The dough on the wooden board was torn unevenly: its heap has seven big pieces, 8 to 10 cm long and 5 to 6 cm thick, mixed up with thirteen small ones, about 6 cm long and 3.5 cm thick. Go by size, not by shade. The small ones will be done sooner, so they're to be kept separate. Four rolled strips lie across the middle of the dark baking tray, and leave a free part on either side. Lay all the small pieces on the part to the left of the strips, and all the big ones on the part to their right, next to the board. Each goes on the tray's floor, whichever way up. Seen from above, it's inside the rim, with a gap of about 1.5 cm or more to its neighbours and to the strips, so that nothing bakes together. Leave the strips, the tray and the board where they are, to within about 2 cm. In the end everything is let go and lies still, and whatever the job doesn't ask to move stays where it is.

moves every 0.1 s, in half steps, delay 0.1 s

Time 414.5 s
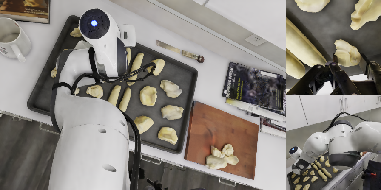C568 R526676345529590532424501565048e512572216

R496510507502502501509
R498510506
R499510504
R499506504
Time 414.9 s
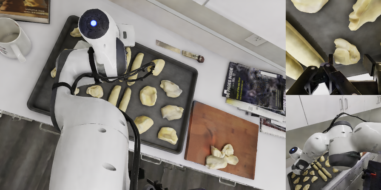C568 R525677346528590532424501565057e512573216

hold
hold
hold
hold
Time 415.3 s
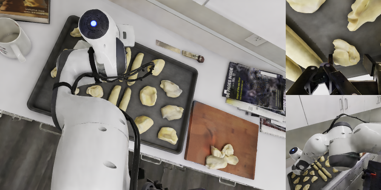C568 R525678346528590532424500565057e513573216

hold
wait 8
R496486492
R492472487
R486444474
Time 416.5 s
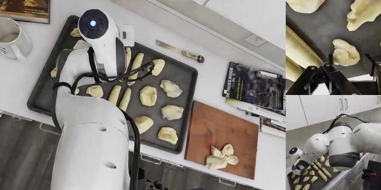C568 R525677346528590532424500566057e512572216

R483418460498498499500
R507418435494494501500
R532426416490490501500
R554440401486484503500
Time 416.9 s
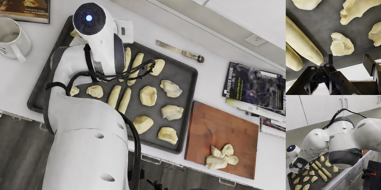C568 R523667343528590533424500564057e511565213

R550458418489486502500
R553472417491484503500
R554482416492480504500
R560488410491476506500
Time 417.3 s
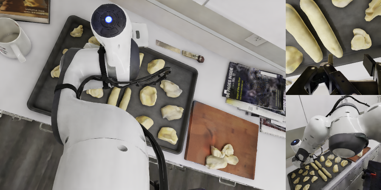C568 R532662335526592529421504561057e513553209

R549490422491480506500
R551488423490478508500
R555484424492478509500
R563484420492476509500
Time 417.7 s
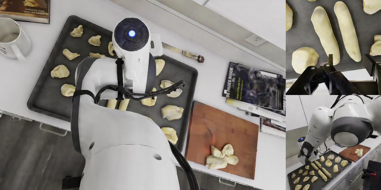C568 R541662326523594525416506554057e518545207

R552484429494478508500
R553482427494478508500
R553482425494476508500
R560484420494476508500
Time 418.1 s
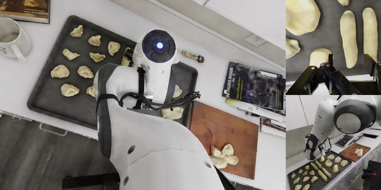C568 R550661318518596523412506547057e525537206

R551486431496480507500
R552484429496480507500
R554484426496478507500
R560484420496476507500
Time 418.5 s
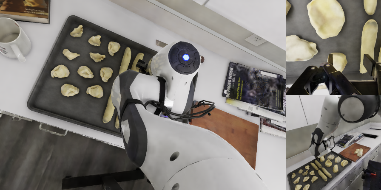C568 R559661310514597519408506539057e532531204

R553486432498478506500
R554484430497478508500
R556484427497478508500
R562486421497476508500
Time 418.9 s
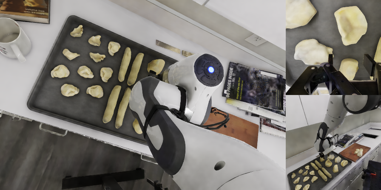C568 R568660302510598517405504531057e540526201

R550486432500480507500
R551486431500480507500
R552486429499480509500
R559488422499478509500
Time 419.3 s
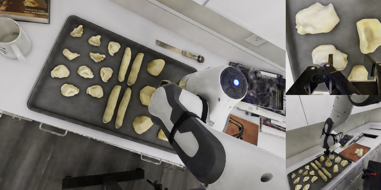C568 R579659293506599514402503521057e548522197

R547490433499482509500
R548488428498482511500
R547488426496480509500
R553488420495478511500
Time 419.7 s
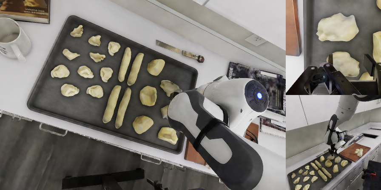C568 R588658286503599512401501514057e554519194

R541490431498482511500
R543490432498482511500
R545490429499480512500
R551490423499480512500
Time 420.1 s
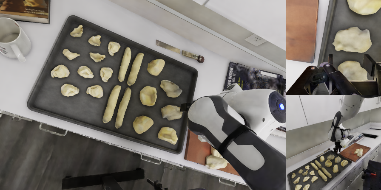C568 R597657277499600509400498505057e559517191

R540490436499484512500
R542490434499482512500
R543490432499480512500
R550490428499480512500
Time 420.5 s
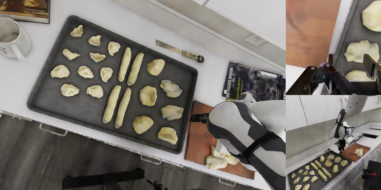C568 R606656269494600506400494497057e563516188

R539492437501484510500
R543492435501484510500
R547492433501482510500
R556490427501480510500
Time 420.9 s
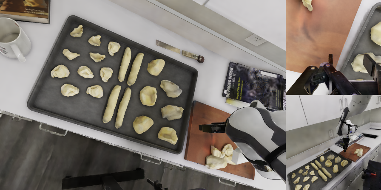C568 R614655261490599503401490489057e567515186

R545490439501482510500
R550490439502482511500
R552490441502480511500
R558490442501480510500
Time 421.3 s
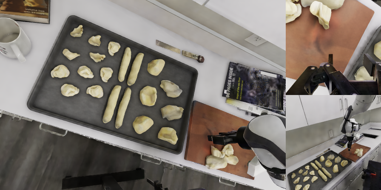C568 R623654251485599501403485481057e571514183

R550490449502484508500
R546492456503484507500
R539496463501486506500
R533498469501486506500
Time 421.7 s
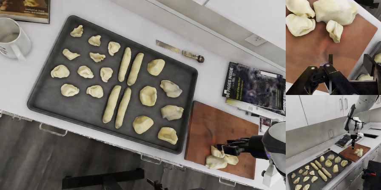C568 R630653244481598500405482475057e573514182

R528500473499488504500
R525502476501490503500
R523506479501490503500
R522506481501492503500
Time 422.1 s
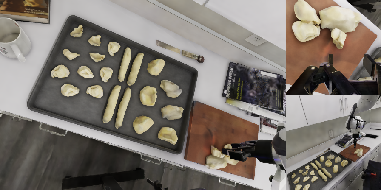C568 R633652241479598499406480471057e575514181

R522508481501492503500
R524508482499492502500
R521508483499492502500
R516508487500494500500
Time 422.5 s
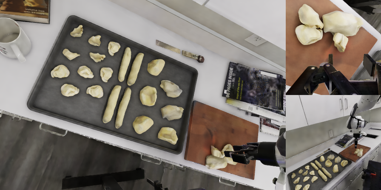C568 R635652239478598498407479469057e576515181

R513508492
R509508494
R509506494
R509506494
R509508494
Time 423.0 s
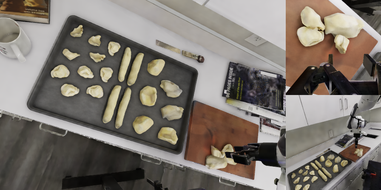C568 R636652239478598498407479469057e576515181

R506506494
R504506498
hold
R499502504
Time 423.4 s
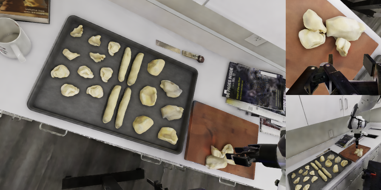C568 R637653238478598497408479467057e576515182

R498500506
R497500505
R497500505
R498500503
hold
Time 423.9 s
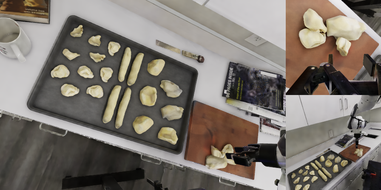C568 R637653238478598498408479467057e576515182

hold
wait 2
R499506502494508501500
R498512503488514499500
R495524504481522499500
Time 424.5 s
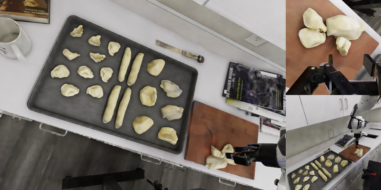C568 R637653238478598498407479469057e576516183

R493534503477528499500
R490550501479522498500
R489562495482516498500
R490566493487512498500
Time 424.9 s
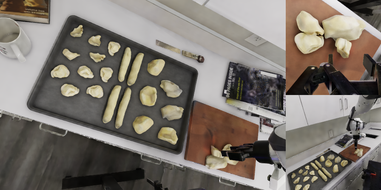C568 R635659238478597492405476479057e577519188

R492564494492510497500
R493556500497508498500
R493546503499506497500
R493534503
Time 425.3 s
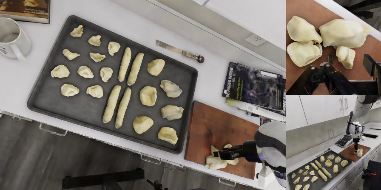C568 R634668237478597489405476482057e578522193

R496526502
R496516502
R496508502
R498504503
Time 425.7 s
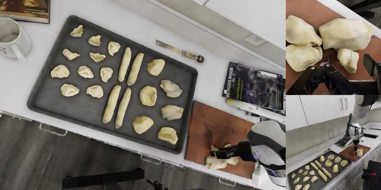C568 R633671237478597489404477483057e578524195

R499502502
R499502502
R499502502
R497502501500502500460
R497502501500502500460
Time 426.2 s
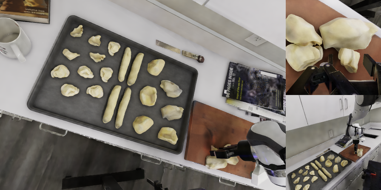C568 R633671238478597489404477483054e578524195

R497500498500502500460
R498498499500502500460
R499498497498502499466
R499500497498502499469
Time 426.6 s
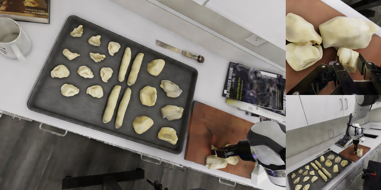C568 R633671238478597490404477483031e579524195

R499500497498502499469
R498500496498502499469
R498500496
R498500496
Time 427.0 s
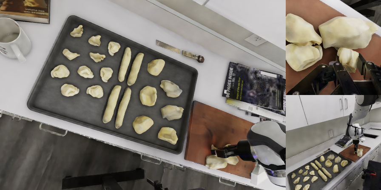C568 R633671238478597490404477484031e579524195

R498500496
R498500496
R502486497
R504474498
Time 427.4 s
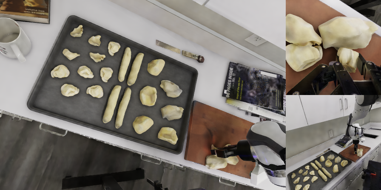C568 R633671238478597490404477484031e579524194

R511448502
R516422506
R519396508
R519376511
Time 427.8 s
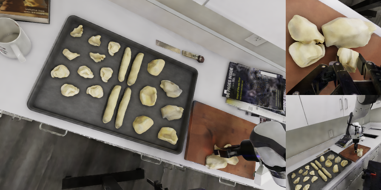C568 R636665238480597489404479484031e578521191

R512402511
R504434508
R498466503
R494484501497498505490
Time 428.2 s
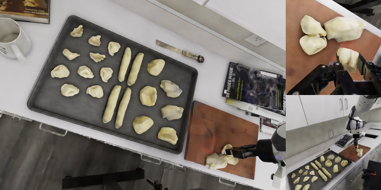C568 R638654239480598491404479484031e577517186

R496490499495498504490
R501490503
R504492505
R505496503
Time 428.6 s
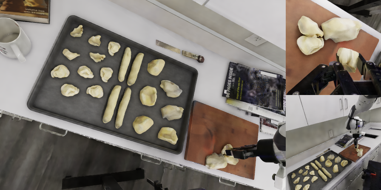C568 R637652239478597489404477484031e576517185

R505500503
R504504501
R503506499
R502506501
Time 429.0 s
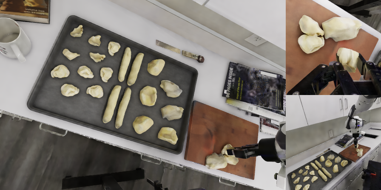C568 R637652239478597489404477484031e576517186

hold
hold
hold
hold
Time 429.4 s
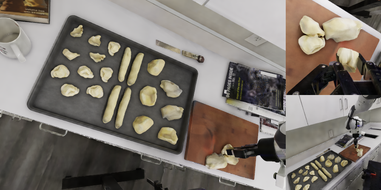C568 R637653240479597489404477484031e576517186

hold
R468500508504498501490
R440502515507494497490
R428502517508494498490
R410502519511494495490
R402498517513494494490
R396496515515492496490
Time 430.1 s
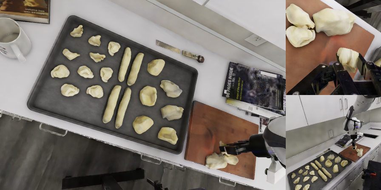C568 R627655244480597489405478479031e573516186

R415492508514494497490
R416492507514494497490
R413492507515494496490
R404496511516494494490
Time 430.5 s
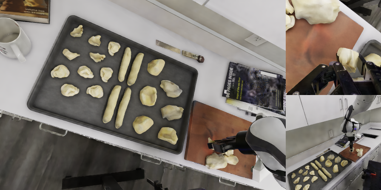C568 R615655247482598492405480474031e569513182

R418494508513496494490
R415494508512496496490
R412494509513494494490
R406494512515494496490
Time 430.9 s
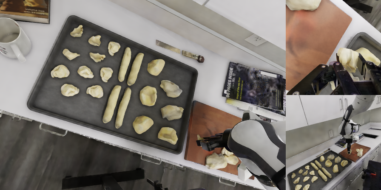C568 R603655250484599495406483470031e565512179

R422494506512496496490
R419494506512496496490
R418494508513494494490
R408496511515494496490
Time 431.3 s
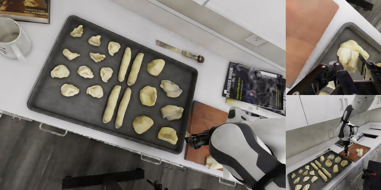C568 R592656253486599497407486466031e562510178

R423494507512496496490
R422494506512496496490
R418494508514494497490
R410494510515494496490
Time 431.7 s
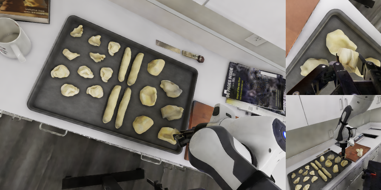C568 R580656256489599500408489461031e559510177

R425494505512496496490
R422494506512496496490
R421494507512494496490
R414494510513494494490
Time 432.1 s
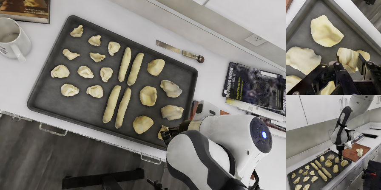C568 R568657259490599503410493458031e556509177

R430494504512496496490
R429496506512494496490
R428496507511494495490
R418498511512492493490
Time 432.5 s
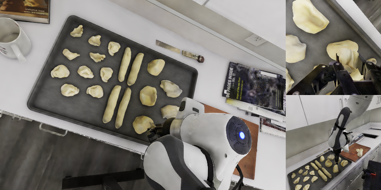C568 R556657261492599506411496455031e553510177

R435500507511494495490
R432502508511494495490
R431506509510492492490
R421506514510492492490
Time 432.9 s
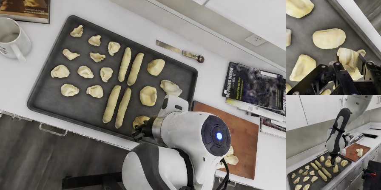C568 R544656264494599509413499451031e550510177

R435506512509494494490
R430506518511494495490
R427506523511492495490
R417506527512492493490
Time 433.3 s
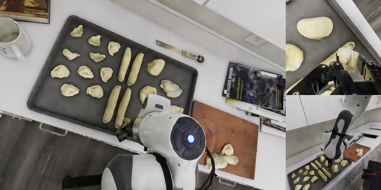C568 R533657265497599512415504448031e547511178

R434506523509494497490
R430508526509494497490
R431508528511492495490
R421506532512492493490
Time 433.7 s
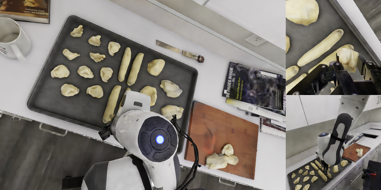C568 R521658268499599515417507445031e542512180

R435506526509494494490
R430508526508494496490
R428508529508492496490
R418508532509492494490
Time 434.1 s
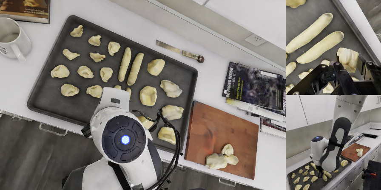C568 R510658271501598518420512442031e537514182

R435506526508494496490
R431508524506494494490
R430508526506492494490
R421506529507492493490
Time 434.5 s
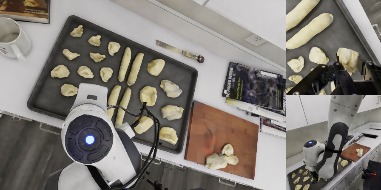C568 R498659274502598522422515439031e531517184

R437506523504494493490
R433508525506494492490
R429508527506492492490
R420510531506492492490
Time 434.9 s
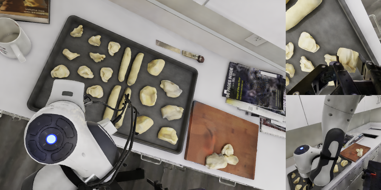C568 R487659277504597525425519437031e525520186

R437508523504494493490
R436518527506494492490
R436528532506492492490
R437530533506492492490
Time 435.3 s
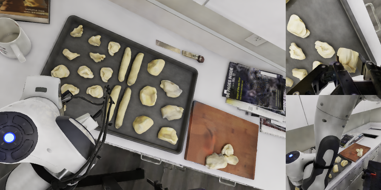C568 R476661280506596528428523435031e519524187

R449544533504494493490
R465550532503496495490
R479552532502498494490
R488540526
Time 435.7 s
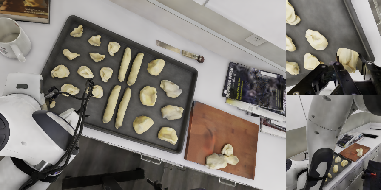C568 R469668284508595529430526433031e512531191

R493534522
R498528518
R500524514
R501522513
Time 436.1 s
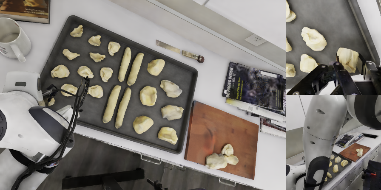C568 R468672286509595529431527433031e510535193

R502520511
R502520511
R501520513
R501520513
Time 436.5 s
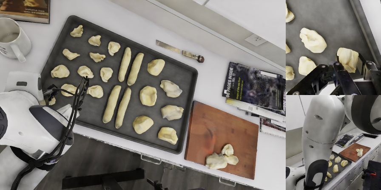C568 R468674286510595529431528433031e509537194

R499514512
R499510509
R497504508
R498502506
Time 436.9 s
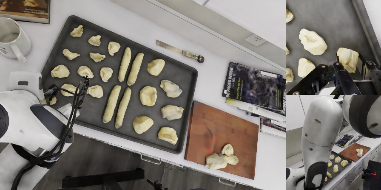C568 R469676287511595529431528433031e508538195

R498502506501500506515
R498502506501500506515
R498502503502500504515
R497504501501498503508
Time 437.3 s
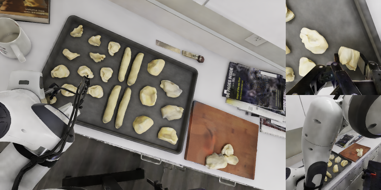C568 R469676288509595530431528433046e508538195

R496504495
R497502493
R499500494
hold
